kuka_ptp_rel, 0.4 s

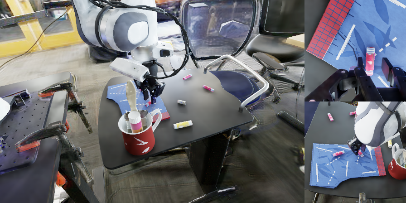R joints -7 40 8 -132 -37 171 4, 467 61 29, -1 -1 -100, -52 86 0, 34. Camera 355 -441 414, 18 77 -61, 95 -30 -9

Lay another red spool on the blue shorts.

PTP_REL {A1 1.44, A2 6.06, A3 5.63, A4 16.80, A5 6.93, A6 -12.11, A7 0.69}
